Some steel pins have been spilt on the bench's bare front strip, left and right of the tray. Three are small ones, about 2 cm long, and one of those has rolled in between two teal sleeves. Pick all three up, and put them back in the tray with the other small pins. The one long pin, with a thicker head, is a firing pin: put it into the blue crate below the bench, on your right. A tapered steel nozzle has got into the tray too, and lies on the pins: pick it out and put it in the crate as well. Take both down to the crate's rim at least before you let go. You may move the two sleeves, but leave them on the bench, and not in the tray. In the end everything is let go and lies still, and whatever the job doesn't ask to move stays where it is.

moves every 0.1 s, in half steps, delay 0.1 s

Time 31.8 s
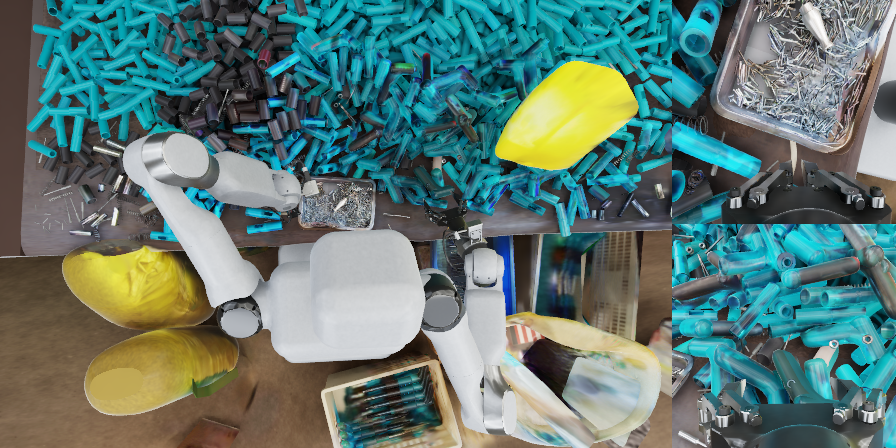C583 R584816313475560575595502531088e595759166 L466832302500600500527500404008e423677299

L390510464499512502500
L395522461498510501500e464492474
L425528471e481508495
L451532481
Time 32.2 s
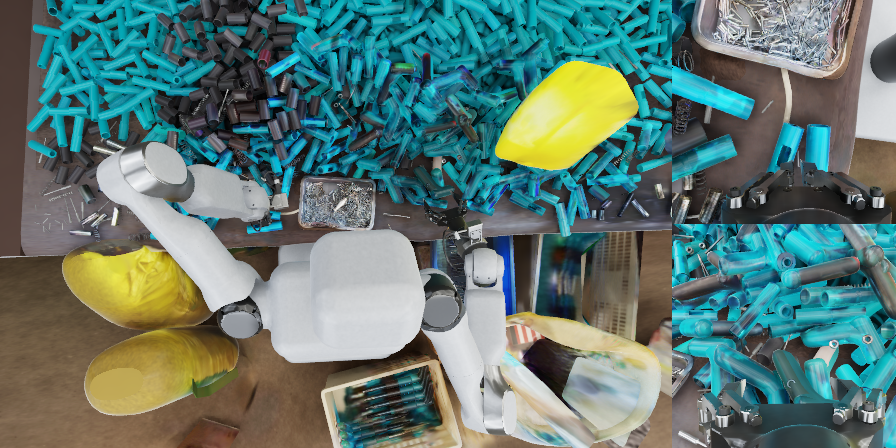C583 R584816313475560575595502531088e595759166 L449834297501600500519500402007e416675293

L481520495
L490508497
L498500501
hold
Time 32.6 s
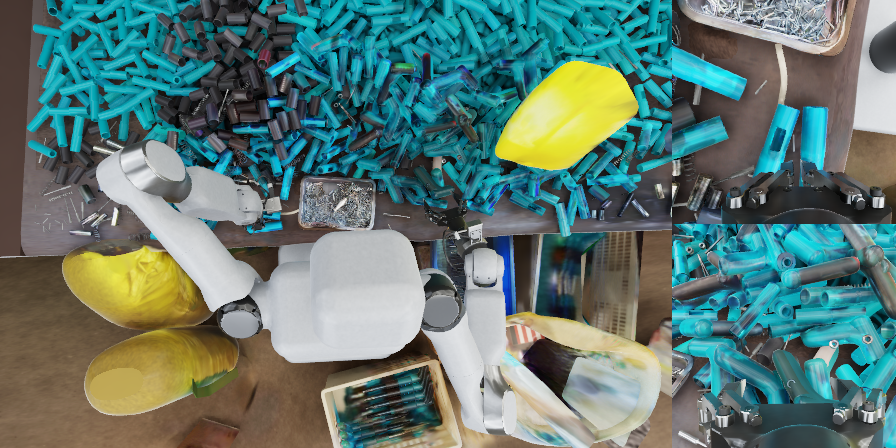C583 R584816313475560575595502531088e595759166 L445838295500600499520499402007e415678295

hold
L505512504
L514526504500496500500
L510530501
L504530499
L499526502
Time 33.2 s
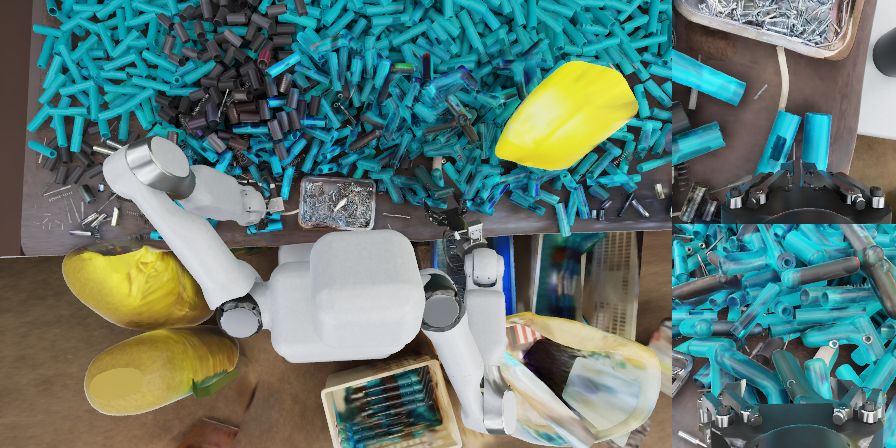C583 R584816313475560575595502531088e595759166 L447842295500600499521499402007e415682298

L499524502
L499520502
L502518501
L502514501
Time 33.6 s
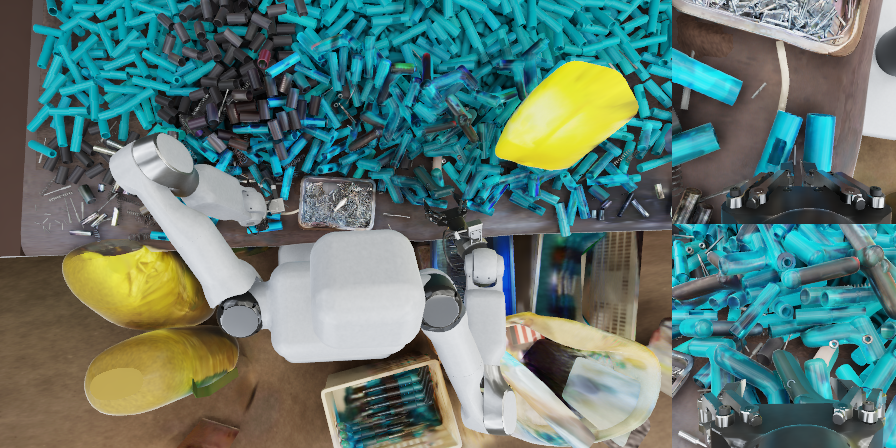C583 R584816313475560575595502531088e595759166 L447847295500600499522499402007e415686300

L501512502
L499510502
L499508502
L499504502500500500492
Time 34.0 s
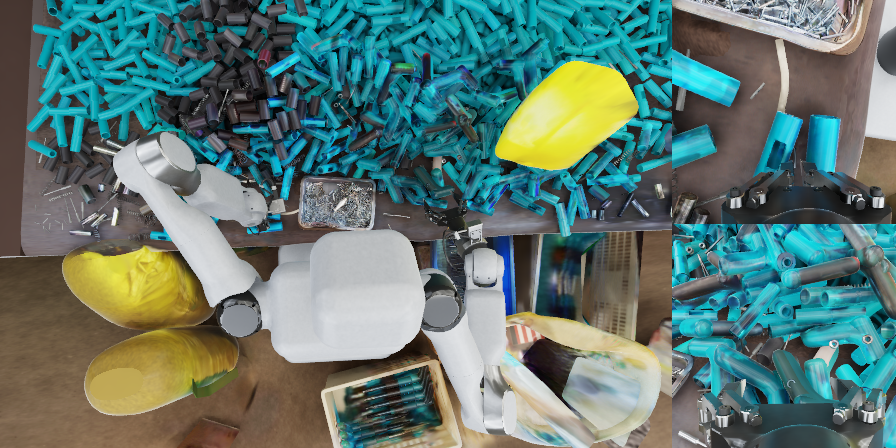C583 R584816313475560575595502531088e595759166 L447849295500600499522499402007e416689302

L501502502500500500493
hold
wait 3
L500484500
L500468500
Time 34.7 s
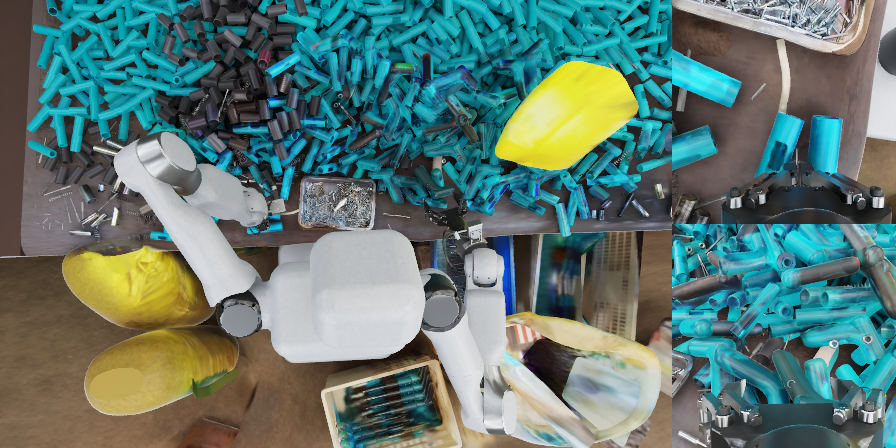C583 R584816313475560575595502531088e595759166 L447848296500600499521499402002e416686300

L498438499
L499418498
L499444502
L499480502
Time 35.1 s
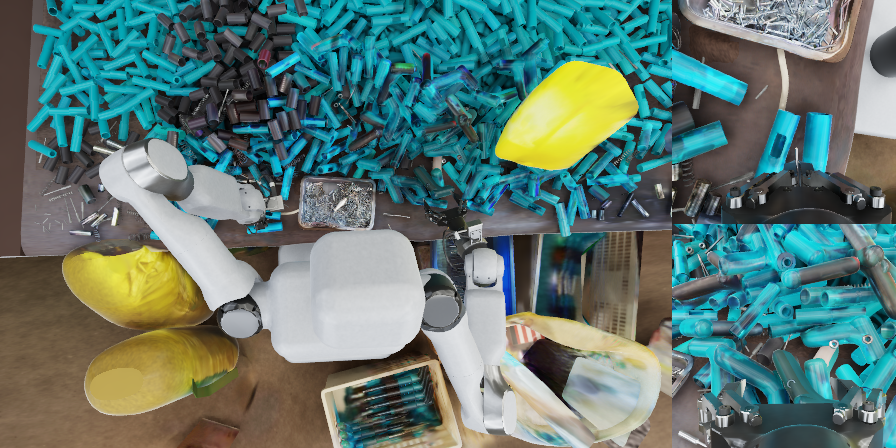C583 R584816313475560575595502531088e595759166 L447836296500600499521499402002e415678295

L499498496
L499500496
hold
hold
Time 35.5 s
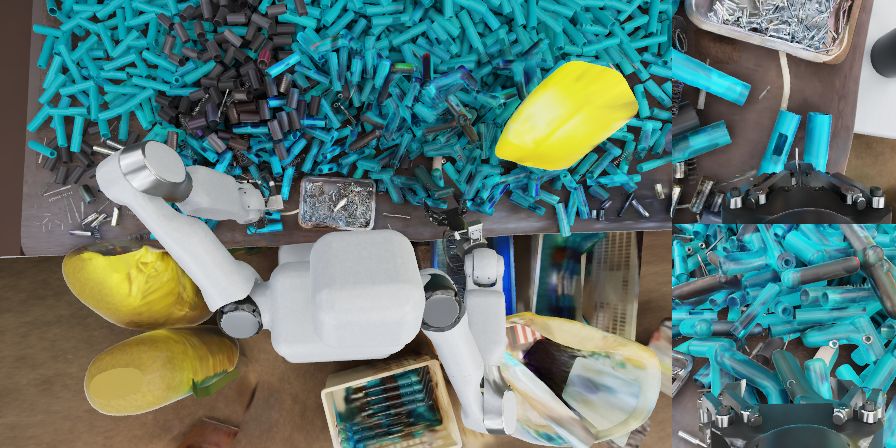C583 R584816313475560575595502531088e595759166 L447836296500600499521499402002e415676293

hold
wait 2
L520482503
L542466507
L586472517502498501499
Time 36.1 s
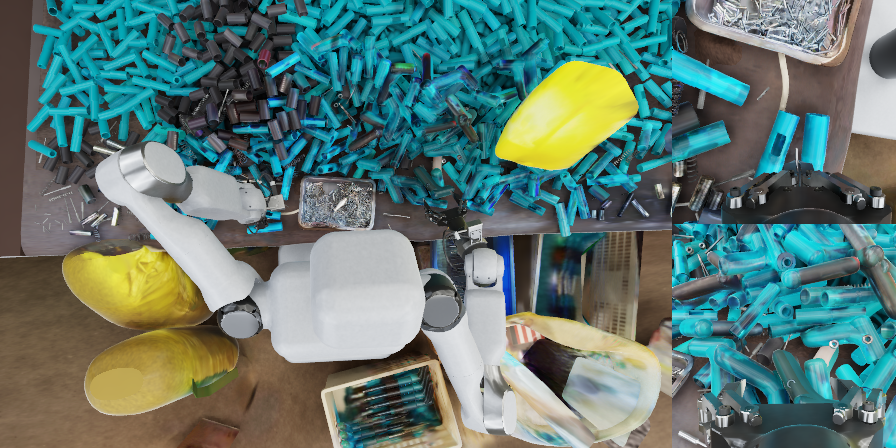C583 R584816313475560575595502531088e595759166 L450833296500600499523499403002e418675295

L616486521
L633498522501500498499e579520553
L632502524501498496499e581524551
L628518524
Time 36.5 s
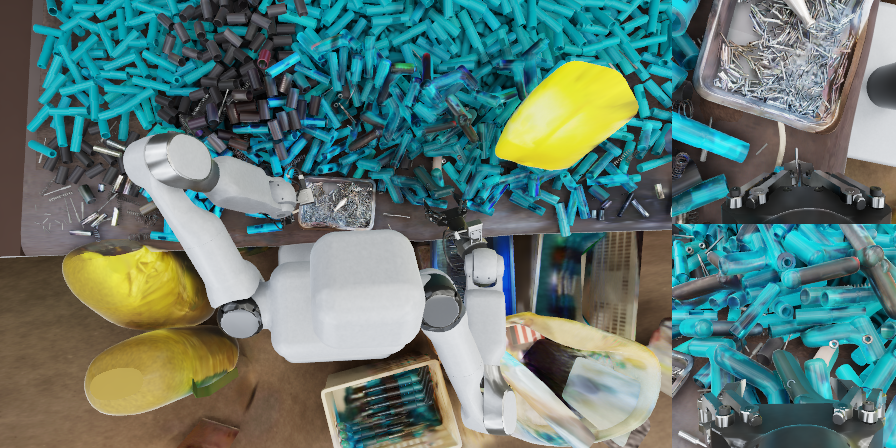C583 R584816313475560575595502531088e595759166 L470831299499600499526499404002e429677300

L622534523501500498499
L581546516
L543548510e511568536
L514530502500498500514e488548522
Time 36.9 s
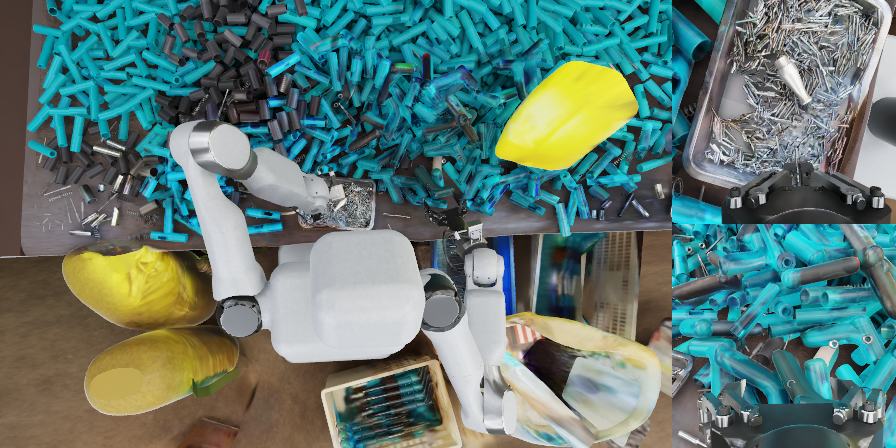C583 R584816313475560575595502531088e595759166 L489838303500600500526500404002e443685309

L509512498499498498510
L506502502500500500507
L503500503
hold
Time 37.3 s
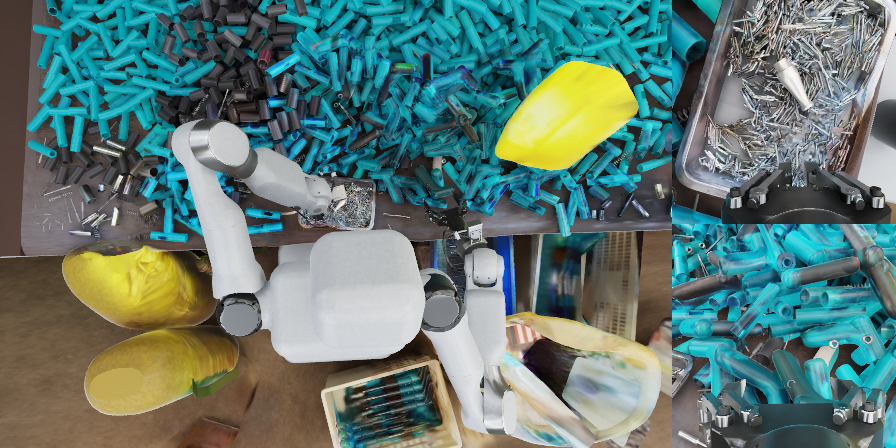C583 R584816313475560575595502531088e595759166 L490841302499600499527499404011e441690312

hold
hold
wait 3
R472492511498494506460 L495474496
R447486521497488512460 L488446497
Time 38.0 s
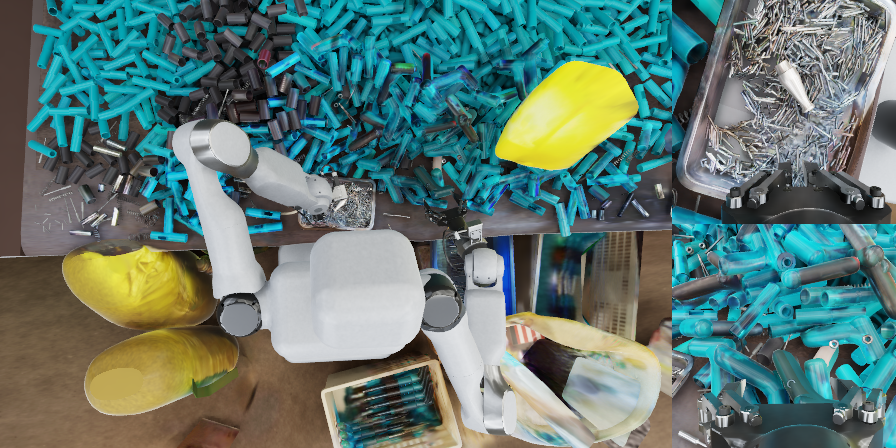C583 R582816313473561575595504532077e599759169 L490839302499600499527499404011e439687309

R411494513481482509460 L460426495501500498540
R391510497463480507460e657456603 L430420489501500498540
R398516480460478495465e724362660 L397442482500498500540
R418542451453476483478 L385468479500498500540e440434424
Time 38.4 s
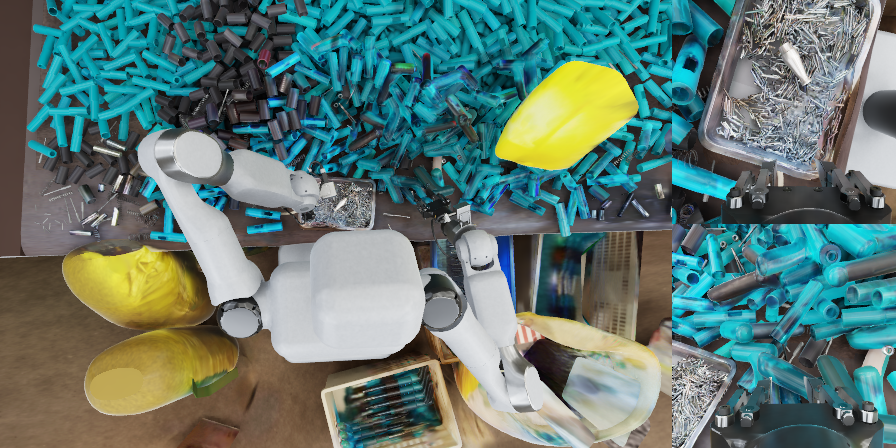C583 R565817314463573557590515540019e619752189 L478825301501600500526499404053e428676299

R434546437452478477492 L376482475499498502535e456440426
R453540437458480472500e584390734 L369484477501498504522
R467540437463478467500 L372486476499496502508
R477544440466478466500 L376486475e456460418
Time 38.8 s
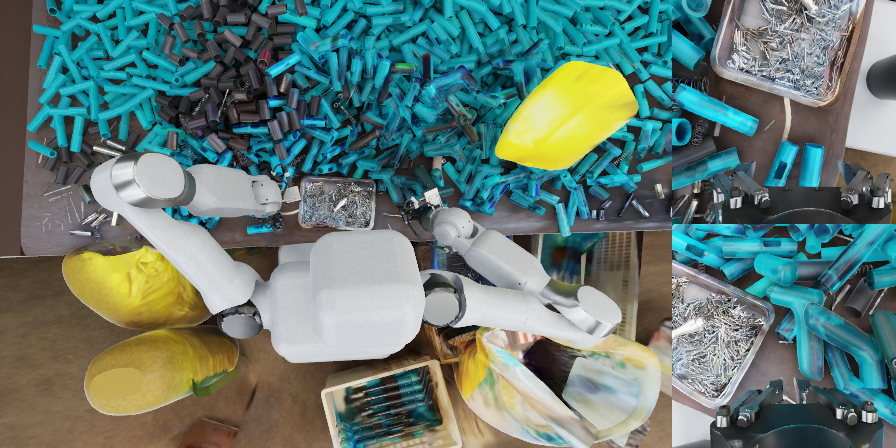C583 R554827301473593525587512547012e642726235 L453822297500600499526499403087e416666284

R487548441468478464500 L378486477e468462419
R499552444471478461500 L374486476
R501542457477484469500e404446692 L403490482
R499530475486490482500e417460629 L432492490
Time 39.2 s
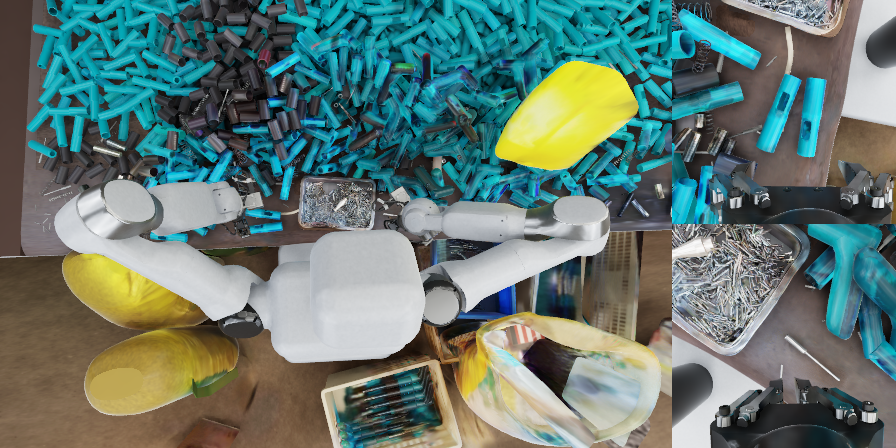C583 R552836289495600502582503557012e634713277 L431820293500600499527499404087e409660270

R504514493494494490500 L468496497
R504504499 L490498499e489502487
Le489504493
hold
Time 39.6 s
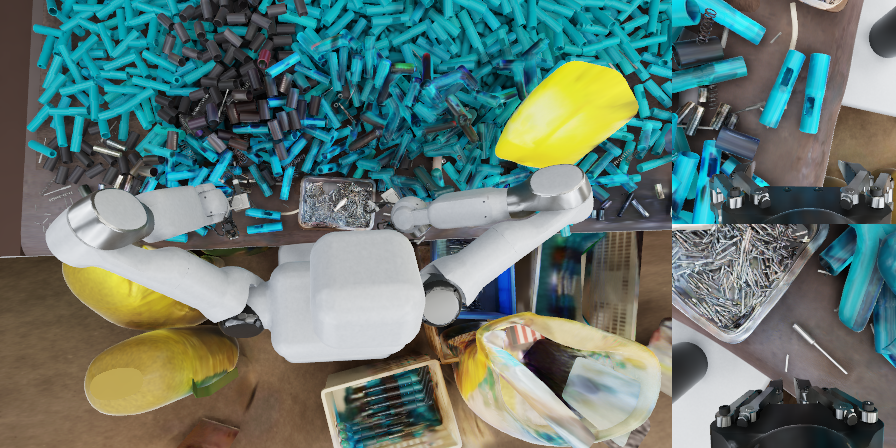C583 R552838288499600499581501559012e626710290 L426819292499600499528499404087e408659266

hold
hold
R496526507500514500500
R491550512500528500500
R494550507500518500500
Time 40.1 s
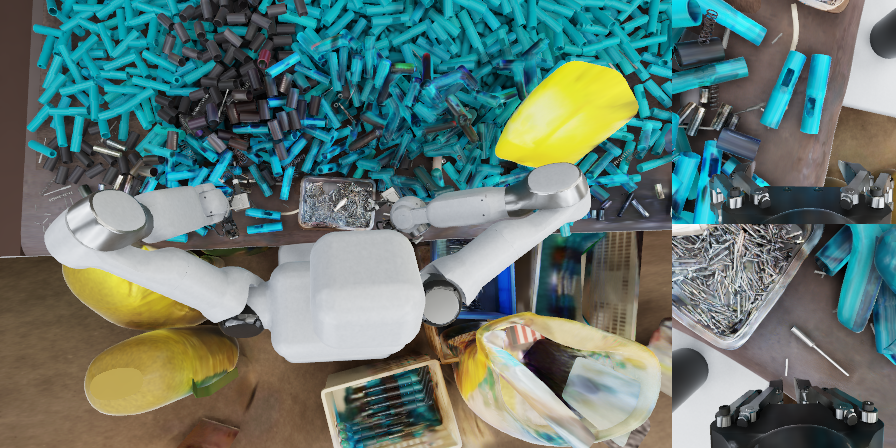C583 R551841290499600499585501553012e625711291 L427819292500600499528499404087e407660266

R499538502
R500526500e485512519
R501518498e488506515
R500510500501500498495
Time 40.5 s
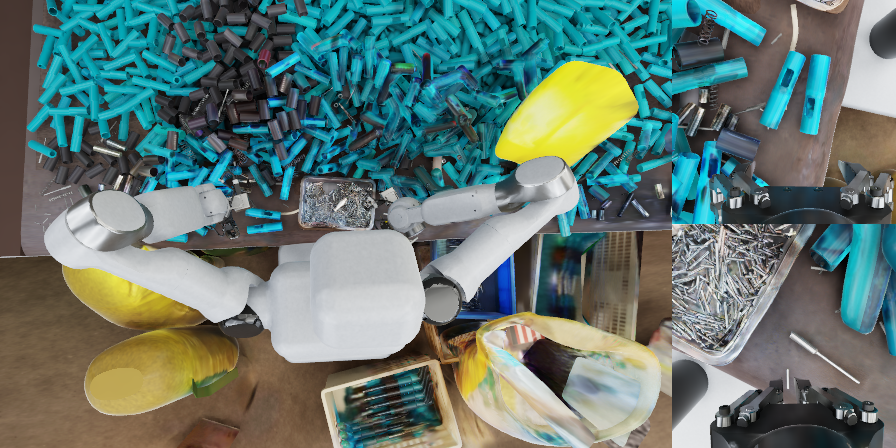C583 R551848290499600500587501549012e622716296 L427819292500600499528499404087e407660266

R501508498498500499495
R498504499500500500491
R500502500500500500495
hold
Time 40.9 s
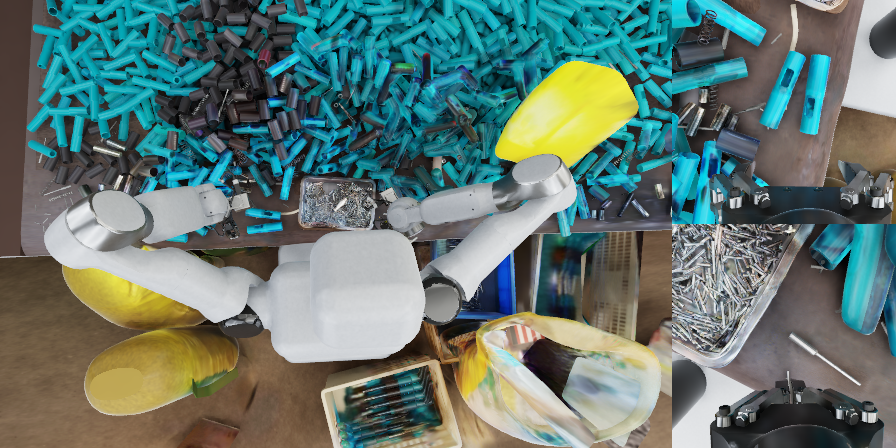C583 R551849290499600500587501549002e621716297 L427819292500600499528499404087e407660266

hold
hold
R500484500
R500468500
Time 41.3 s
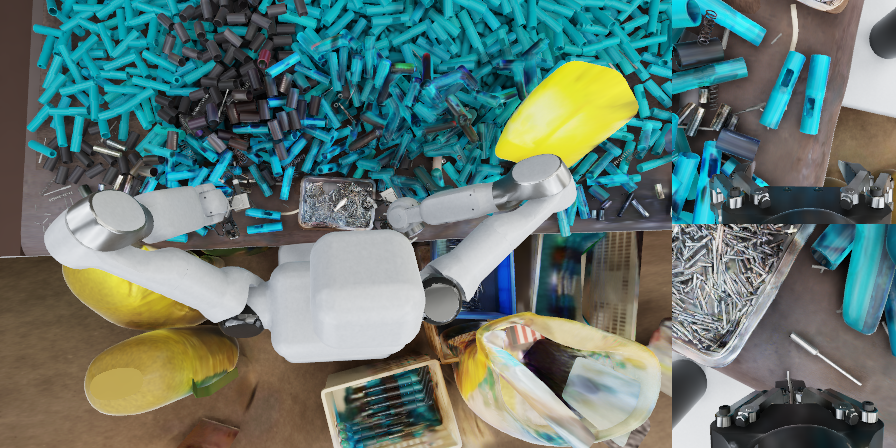C583 R551848290499600499587501549002e622714296 L427819292500600499528499404087e407660266

R498440501
R498420499
R495446503
R496482501
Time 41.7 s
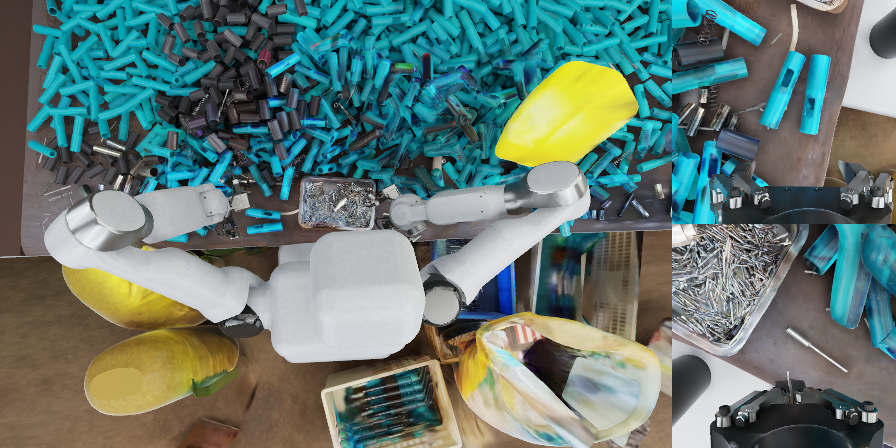C583 R551836290499600499587501549002e624709291 L427819292500600499528499404087e407660266

hold
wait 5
R486484507500488500499
R474470512500476500499
R457474521502462501499
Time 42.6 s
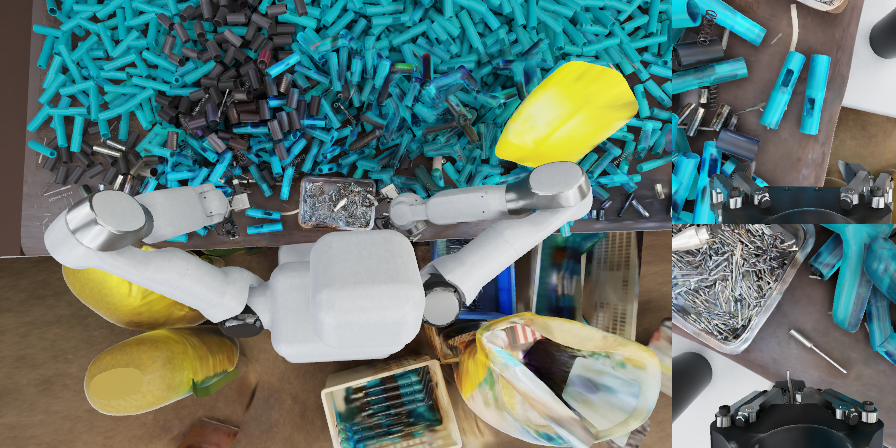C583 R549833291499600499583501556002e621705294 L427819292500600499528499404087e407660266

R450484524502452501499e423452562
R447494527500448500499e409446567
R452498531501448498499
R450502530502448499499
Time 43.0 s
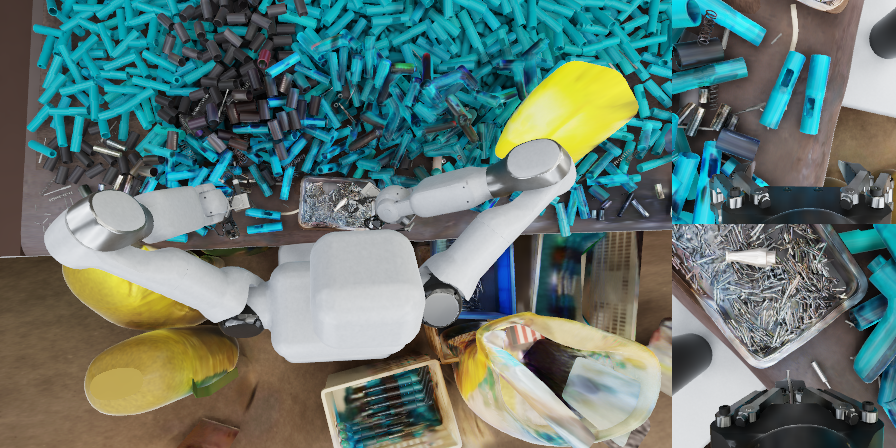C583 R538831295500600499556501583002e607698304 L427819292500600499528499404087e407660266

R449506528500450500499e416470543
R446520525500450500499e401472546
R447530535502450499499
R464542519498468499499
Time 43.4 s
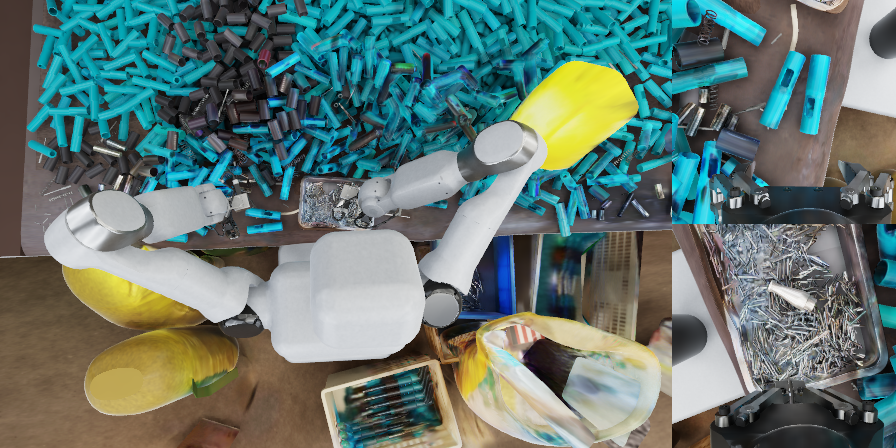C583 R529834300500600499525501597002e592695311 L427819292500600499528499404087e407660266

R478548513500488500499e430506529
R491530504500498500514e446494516
R501508504501498498510
R499500504500500500507
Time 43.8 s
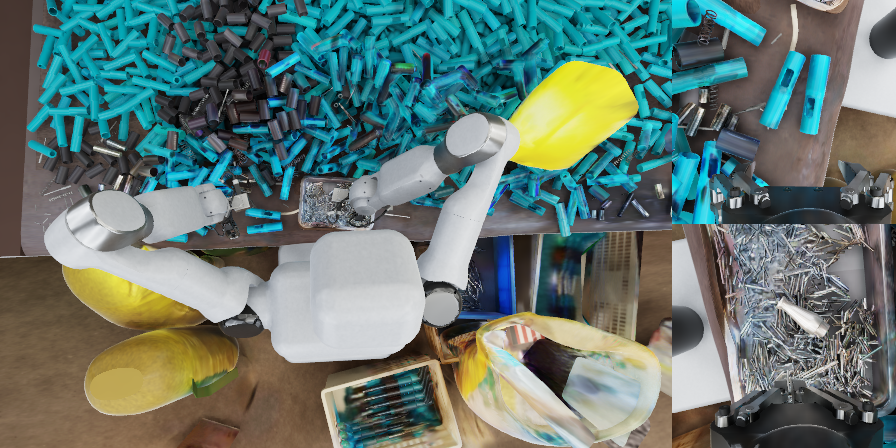C583 R525841302500600499515501599007e581696317 L427819292500600499528499404087e407660266

hold
hold
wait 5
R495476505500490500500
R487454511500482500500
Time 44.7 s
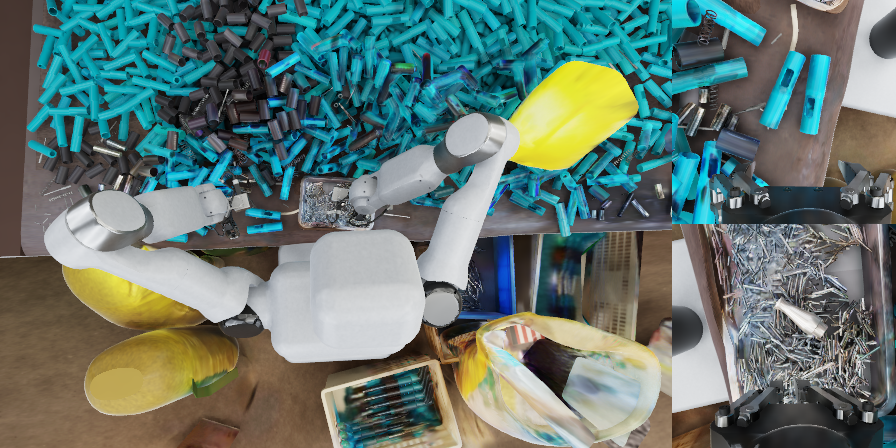C583 R524839302500600498513502599011e579693316 L427819292500600499528499404087e407660266

R478452519502464501525e452424479
R476462518502450501525e427420478
R481474524502446499517
R481484526501446498500
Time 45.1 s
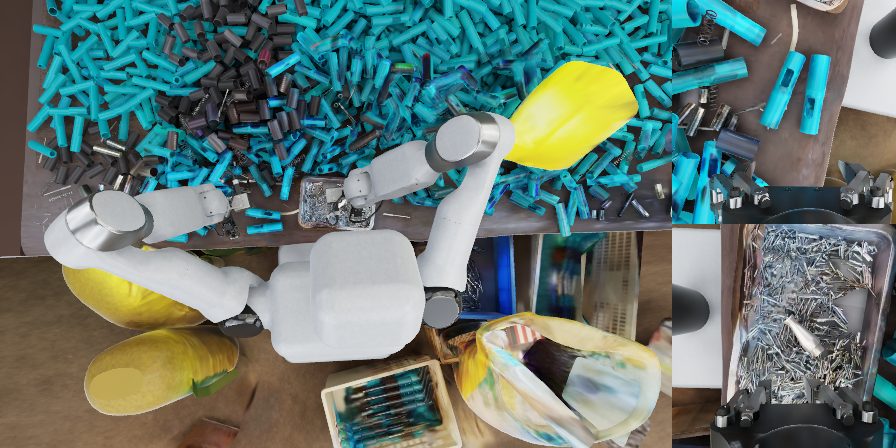C583 R519831305500600499480501598035e570682312 L427819292500600499528499404087e407660266

R479492523501446498500
R479494523502446501500
R480496521502448501500
R482496522502448501500e493504502
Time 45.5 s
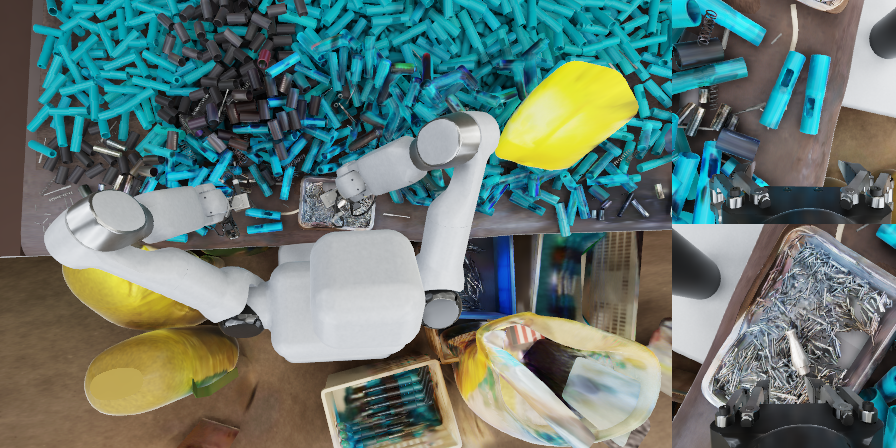C583 R515830309500600499442501582035e563677311 L427819292500600499528499404087e407660266

R485496517500460500500e518518509
R485498508500476500500
R491498504500488500500
Re511508505
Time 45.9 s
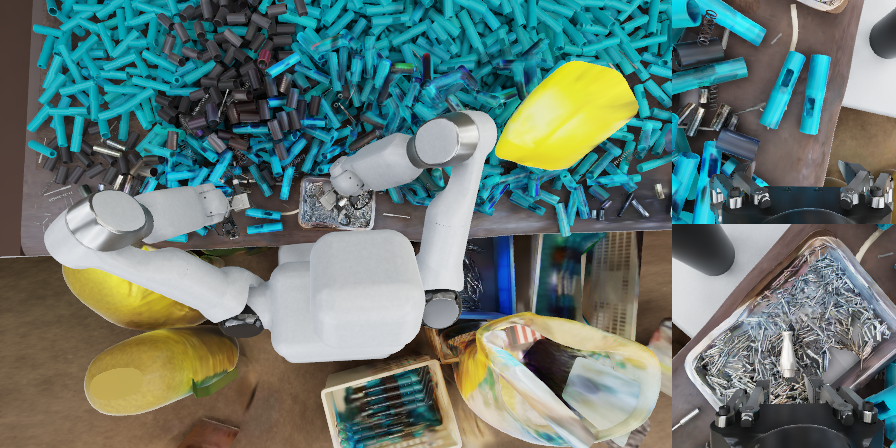C583 R513829311501600500427501568035e562678312 L427819292500600499528499404087e407660266

Re515510504
hold
hold
hold
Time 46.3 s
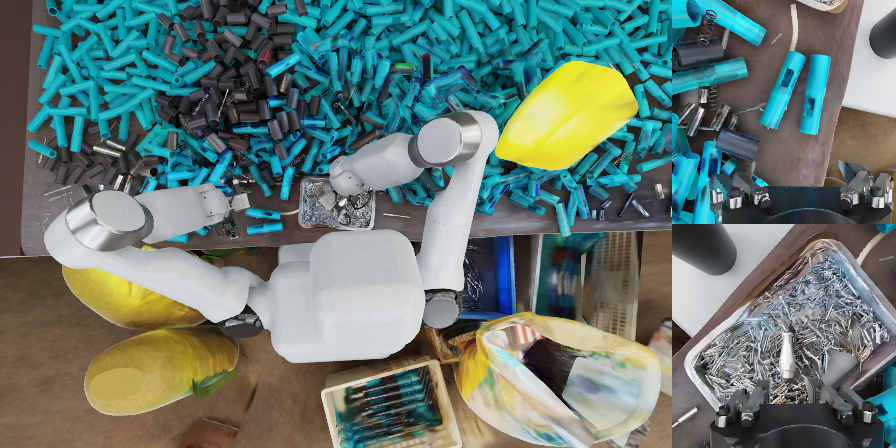C583 R513829311501600499426501567035e563681313 L427819292500600499528499404087e407660266

hold
R495526495500504500500
R491550489
R493552486e510566532
R499542496e522560527
R497530497
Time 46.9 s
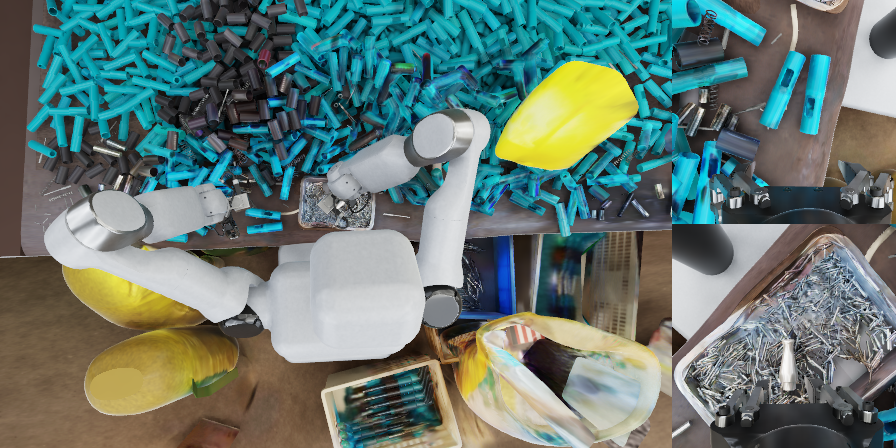C583 R512838310501600500427501568035e563688317 L427819292500600499528499404087e407660266

R498520499
R499508502500502500465
R502502501500502500465e510508503
R500500500500500500476e508506502
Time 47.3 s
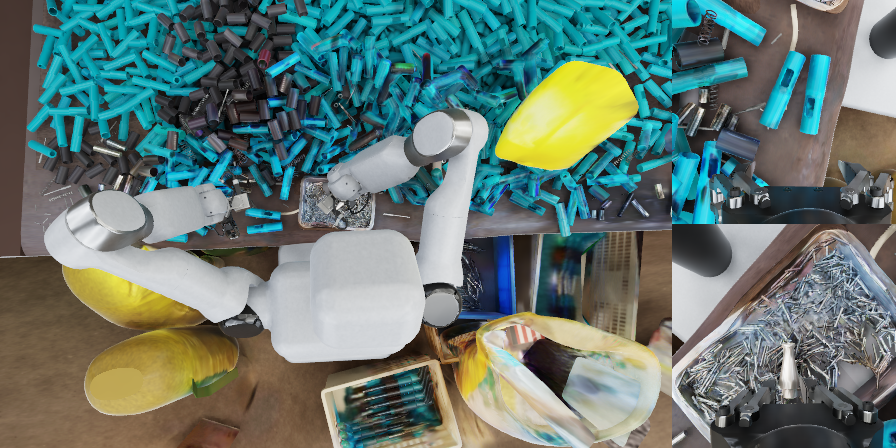C583 R511841310501600500428501569021e564692318 L427819292500600499528499404087e407660266

R499500498500500500480
R498500499500500500480
R498500499500500500480
R501484498
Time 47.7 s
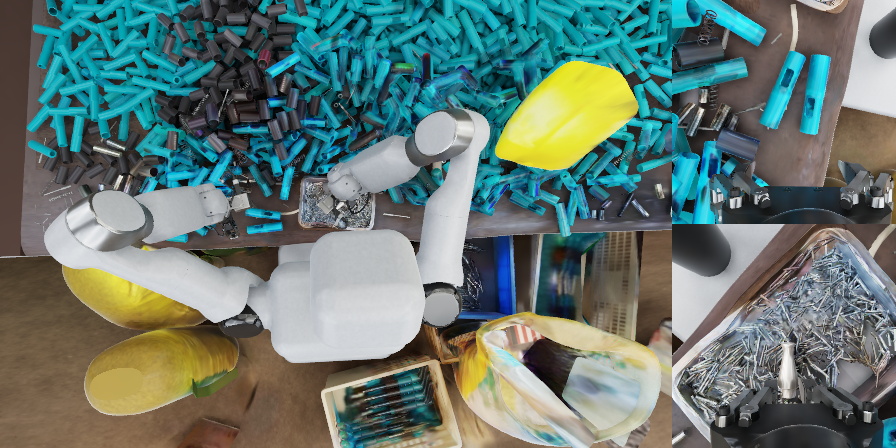C583 R511841310501600500428501569021e565692318 L427819292500600499528499404087e407660266

R500468500
R499446502
R498432499
R498454501e527474485
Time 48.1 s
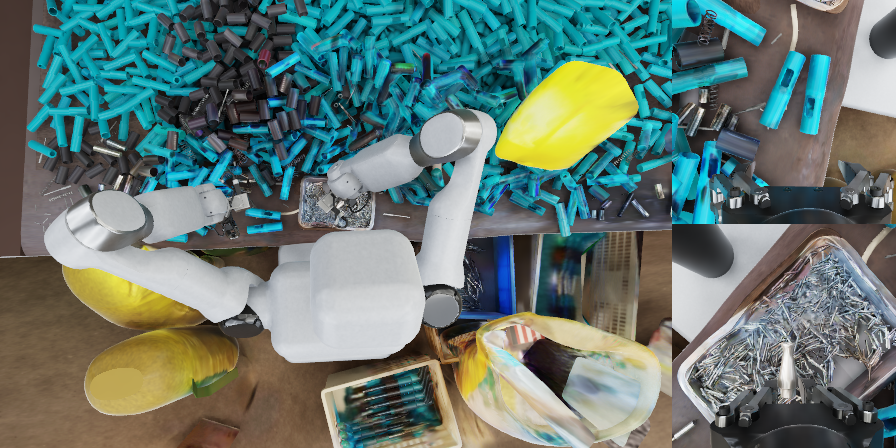C583 R512831310501600499428502569021e567688316 L427819292500600499528499404087e407660266

R498484499e518498496
hold
hold
hold
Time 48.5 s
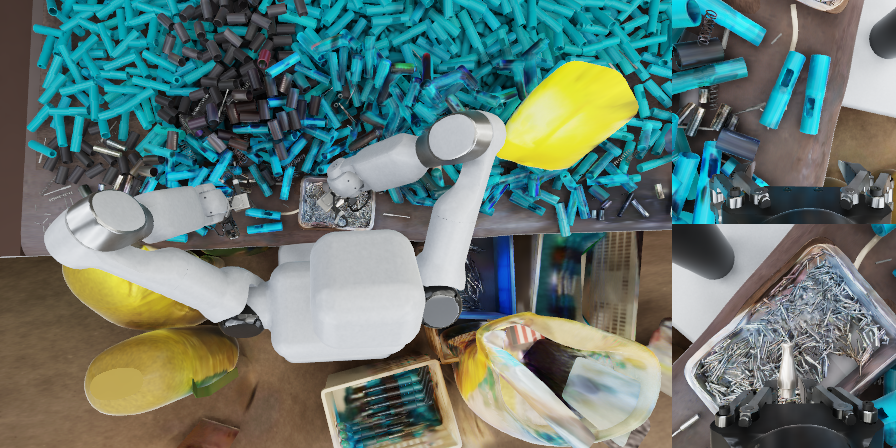C583 R511829310501600499428501569021e571685314 L427819292500600499528499404087e407660266

hold
R530500496500504500490
R558498491500510500490
R597498485500518500490
R618496478500520500490
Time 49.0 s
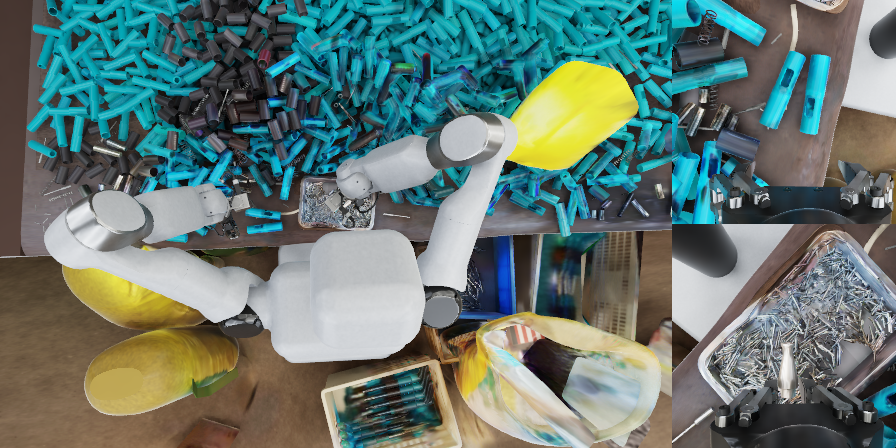C583 R522829309500600500433500574021e580683311 L427819292500600499528499404087e407660266

R630496473498522499490
R628496473498522499490e582464435
R627496474500524500490e575462429
R629494477501524498490
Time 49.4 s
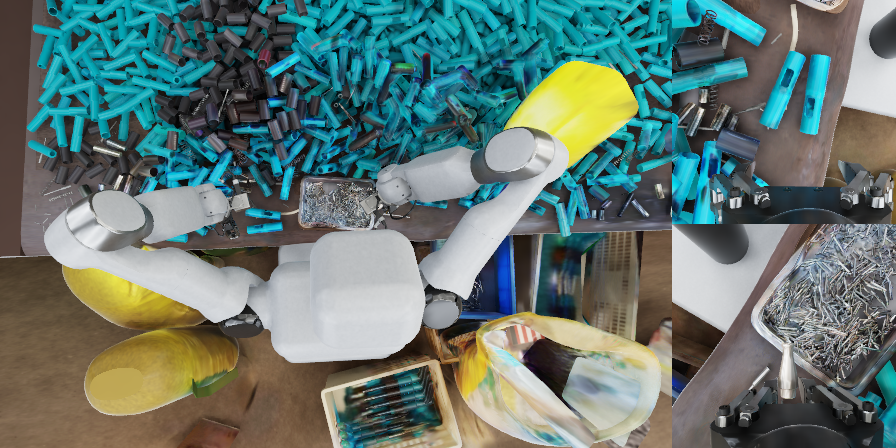C583 R549828304500600500446501584021e599678298 L427819292500600499528499404087e407660266

R625494474500522500490
R625496474500522500490
R623498465500522500490
R623498461500522500490
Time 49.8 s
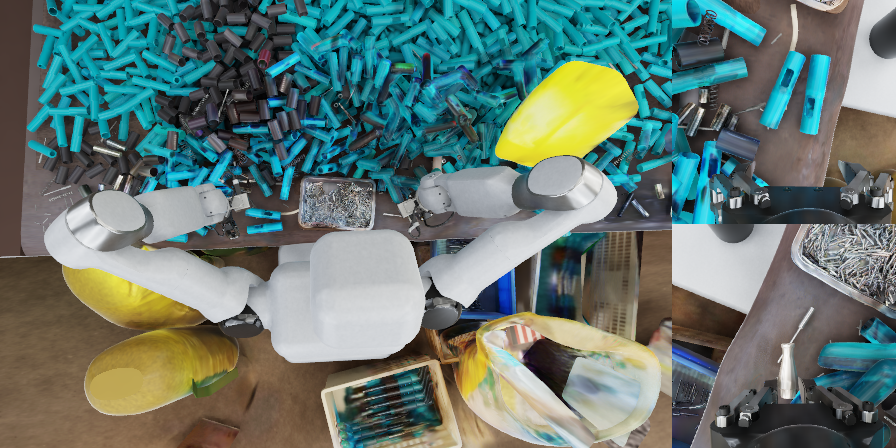C583 R574828299501600500459501591021e613673281 L427819292500600499528499404087e407660266

R621498452500522500490e543480404
R619500450500520500490e527478414
R612504439500518500490
R610504432501516498490
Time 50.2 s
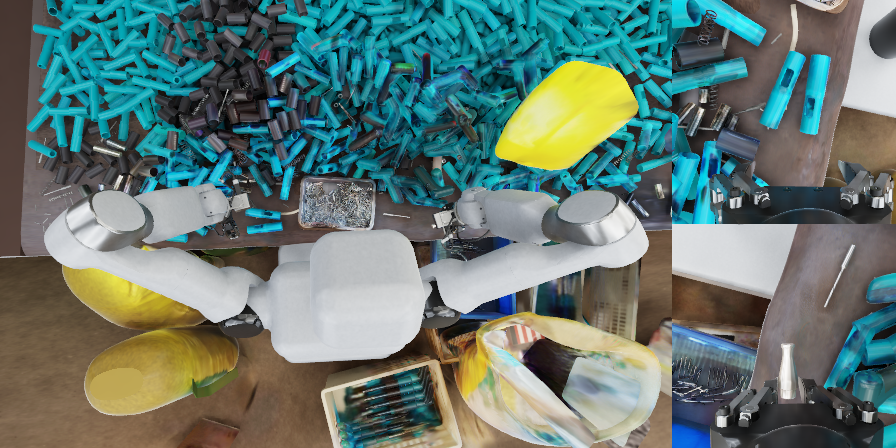C583 R595828289500600499470501595021e619669266 L427819292500600499528499404087e407660266

R600508415499512498490
R594512407499510498490
R582532404500508500490
R577550407501506498490
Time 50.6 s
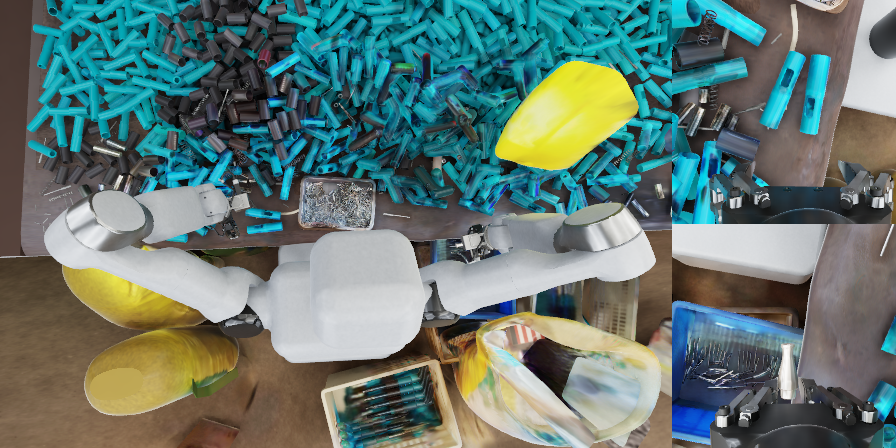C583 R614831272500600500477500597021e620667260 L427819292500600499528499404087e407660266

R561580419498506499490
R551598435
R539614457
R531622469
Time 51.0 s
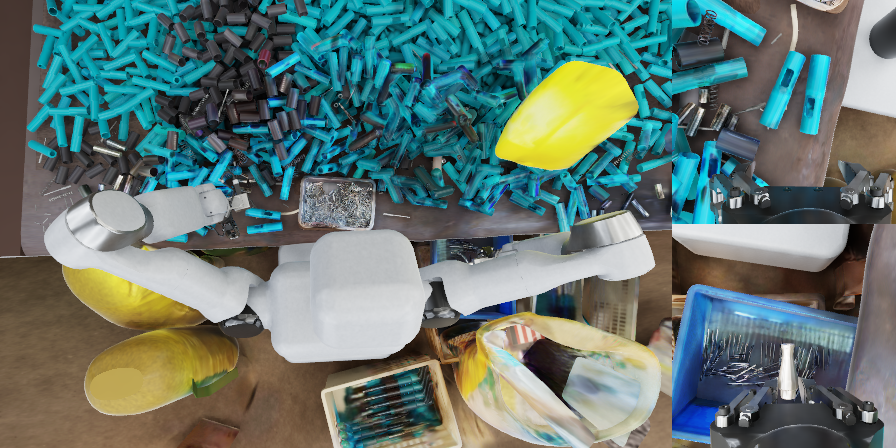C583 R625851256500600499480501598021e632686258 L427819292500600499528499404087e407660266

R520626487
R516626494
R512626501
R512628503
